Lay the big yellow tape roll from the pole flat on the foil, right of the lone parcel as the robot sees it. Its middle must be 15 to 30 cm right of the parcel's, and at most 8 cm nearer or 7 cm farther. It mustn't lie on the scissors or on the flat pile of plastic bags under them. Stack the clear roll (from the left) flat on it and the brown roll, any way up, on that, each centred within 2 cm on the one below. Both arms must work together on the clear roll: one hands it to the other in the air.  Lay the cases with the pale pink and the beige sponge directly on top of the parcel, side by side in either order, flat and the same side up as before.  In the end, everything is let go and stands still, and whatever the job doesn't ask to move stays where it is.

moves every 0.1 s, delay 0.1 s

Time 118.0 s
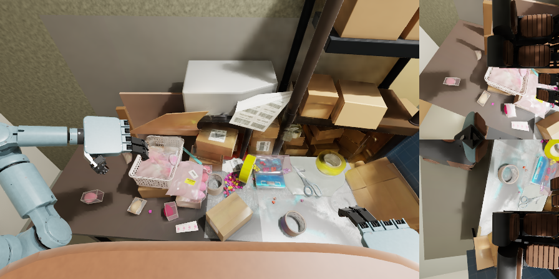C549 R599652283516599493460500408117e656595216 L427629340454588513569525568103e412615279 E500547

B518508503
B518508503
B518508503
B518508503
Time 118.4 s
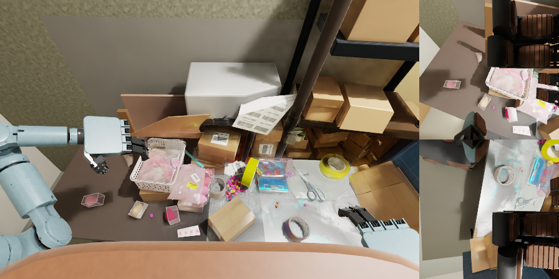C549 R596649283516599493459500409117e652591215 L424626342454588514569525567103e409612281 E500547

B518508502
B518508502
B518508502
B518508503
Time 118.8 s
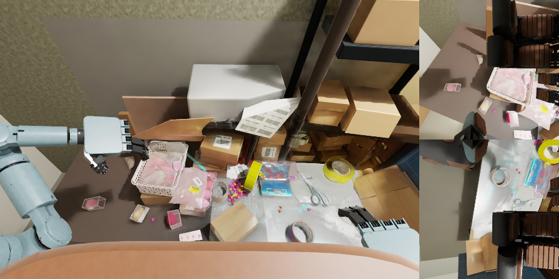C549 R602650285516599493459500409117e658593217 L429627343454588514569525568103e414613282 E500547

B518508503
B518508503
B518507503
B518507502
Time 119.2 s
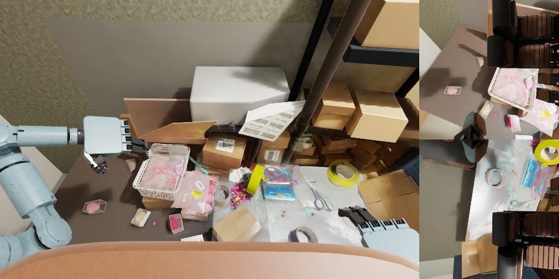C548 R599651284516599493459500409117e655593216 L427628342454588514569525568103e411614281 E500547

B518507502
B518508502
B518508503
B518508503
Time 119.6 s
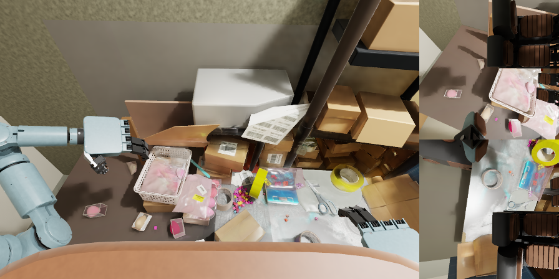C549 R598653286516599493460500408117e655595219 L425630343454588513568525568103e411616282 E500547

B518508503
B518508503
B513506502
B509504501
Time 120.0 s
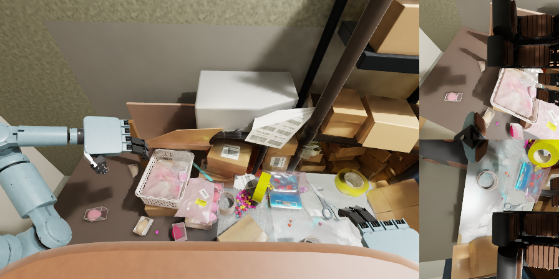C548 R599650287516599493460500408117e656592219 L426627344454588513569525568103e412613282 E500547

hold
hold
hold
hold
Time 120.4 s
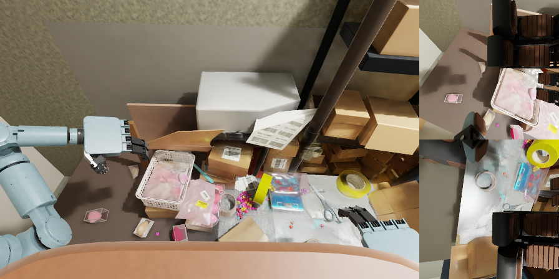C549 R598651285516599493460500408117e655594218 L425628342454588513568525568103e411615281 E500547

hold
R500507500e500507500 L500507500e500507500
R500514500e500514500 L499515500e500514500
R499518500e500518500 L500519500e500518500
R500518500e500518500 L500518500e500518500
R500517500e501520499 L500517499e500520503
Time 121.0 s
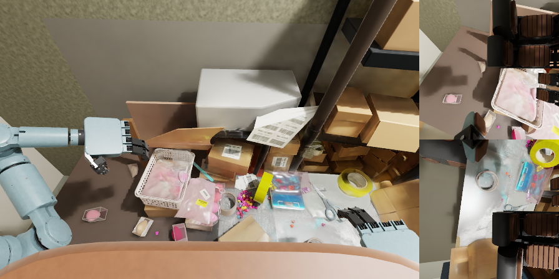C548 R598653285516598493460500409117e654594218 L426630344454588514569525568103e411615282 E500547

R500519500e501522499 L500519500e500522503
R500519500e501520500 L500519501e500520501
R500518500e500518500 L500518500e500518500
R500517500e501519500 L500517499e500520502
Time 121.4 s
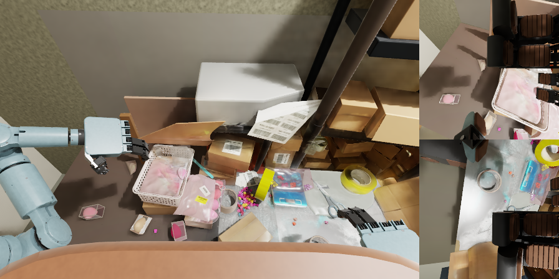C548 R599652286516598493460500408117e656593219 L427629345454588514569525568103e412614283 E500547

R500519500e501521500 L500519500e500521503
R500519500e501519500 L500519500e500519501
R500517500e501520499 L501518499e500520503
R500518500e502521499 L500519501e500522503
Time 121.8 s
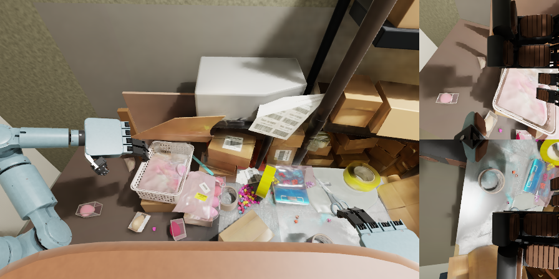C548 R600652285516598493460500408117e657594217 L428630343454588513569526568103e413615281 E500547

R500518500e501520500 L500518501e500520502
R500518500e501518500 L500518500e500518501
R501519500e500518500 L500518500e500518500
R501517500e501519499 L500518499e500520502
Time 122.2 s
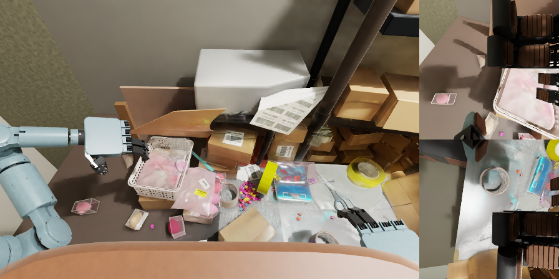C548 R600649288516598493460500408117e656591220 L428627347454588514569525568103e413612285 E500547

R500513500e501515499 L500513500e500515503
R500507500e500508500 L500506500e500507501
R500503500e501504500 L500503500e500504501
R500503500e501505500 L500503500e500504502
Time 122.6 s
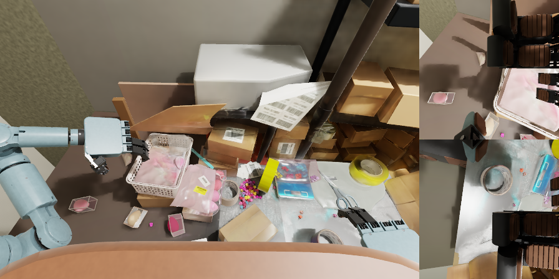C549 R599651285516598493459500409117e655593217 L427628343454588514569526567103e412614282 E500547

R500503500e501505500 L500503500e500505502
R500503500e501506499 L500503500e500506503
R500503500e501506499 L500503500e500506503
R500504500e500505500 L500504501e500505501
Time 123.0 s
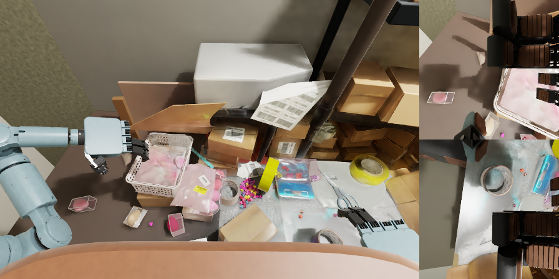C549 R599651285516598493459500409117e655593217 L427629343454588514569526567103e412614282 E500547

R500503500e500503500 L500503500e500503500
R500503500e500504500 L500503500e500503501
R500503500e501504500 L500503500e500504501
R500503500e501505500 L501503500e500505501
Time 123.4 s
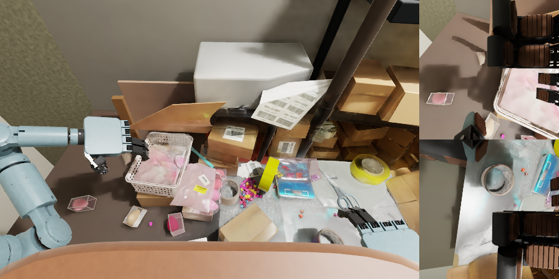C548 R598652284516598493459500409117e654594217 L426629344454588514570525567103e411614282 E500547

R500503500e501505500 L500503500e500505502
R500503500e501506499 L500504499e500506503
R500503500e501506499 L500504499e501507503
R500505500e501505500 L500504501e500505501
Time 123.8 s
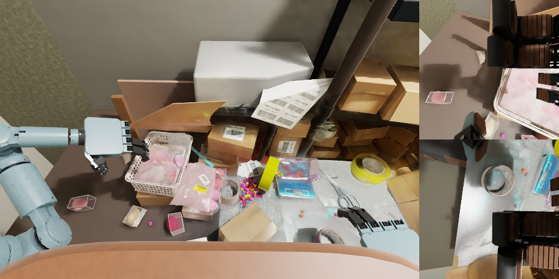C548 R598652285516598493459500409117e654594217 L426629343454588514570526567103e411614282 E500547

R500503500e500503500 L500502500e500503501
R500502500e500502500 L500502500e500503501
Re501502500 Le500502501
Re501502500 Le500502501
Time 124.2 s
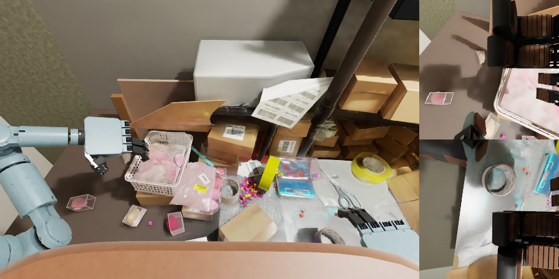C548 R598651284516598492459500409117e654594217 L426629343454588514570526567103e411614282 E500547

Re501502499 Le500502501
Re501502499 Le500502501
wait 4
R500507503
R500512505500498500500
R499522509500496500500
R499531512500495500500
R500525510500496499500
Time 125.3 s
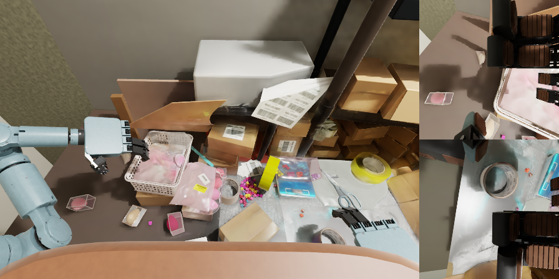C548 R597658287515599493463499407117e654595219 L426629344454588514570526567103e411614282 E500547

R501516507
R500508504
R500503501
hold
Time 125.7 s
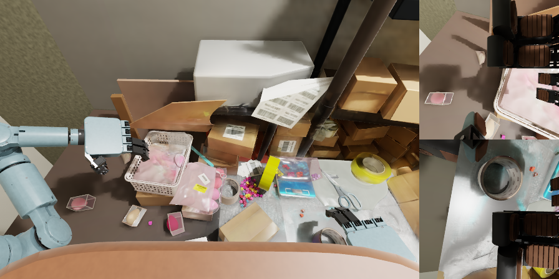C548 R598664290516598494465500406117e653597221 L426629344454588514570526567103e411614282 E500547

hold
R500506501
R500511501
R500518501500499500500
R499524501
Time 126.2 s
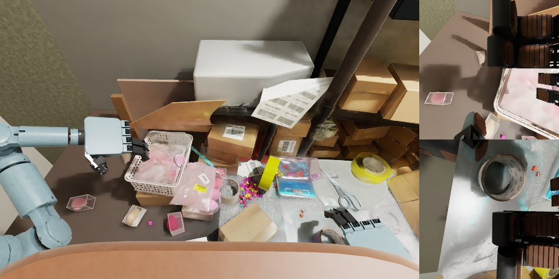C548 R598668290516598493465499406117e652599221 L426629344454588514570526567103e411614282 E500547

R500525501
R500524500
R500519500
R499514500
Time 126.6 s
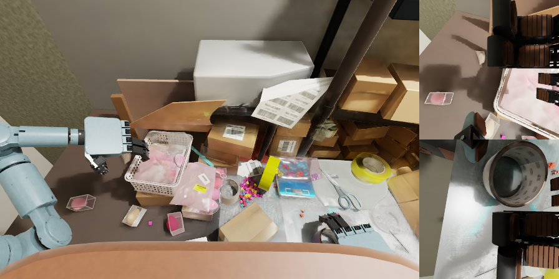C548 R598678290516598493466499406117e649603222 L426629344454588514570526567103e411614282 E500547

R500507500
R500502500
R500501500500500500460
R500501500500500500460
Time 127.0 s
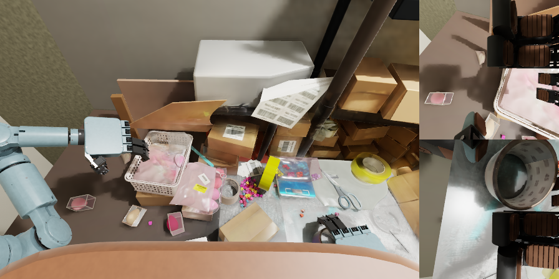C548 R597680290516598493466499406102e647604223 L426629344454588514570526567103e411614282 E500547

R500501500500500500460
R500501500500500500460
R500501500500500500460
R500501500500500500460
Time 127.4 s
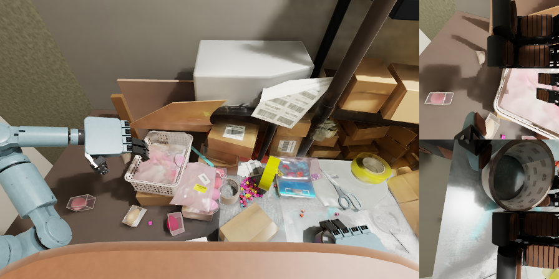C548 R597680290516598493466499406087e647604223 L426629344454588514570526567103e411614282 E500547

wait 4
R500494500
R500488500
R509482500
R518478499
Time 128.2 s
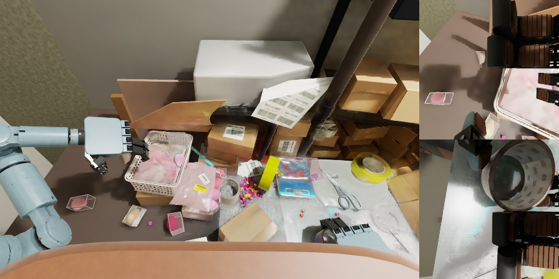C548 R598676290516599494466499406087e649602223 L426629344454588514570526567103e411614282 E500547

R533486498
R543497497
R548501498
R548500498
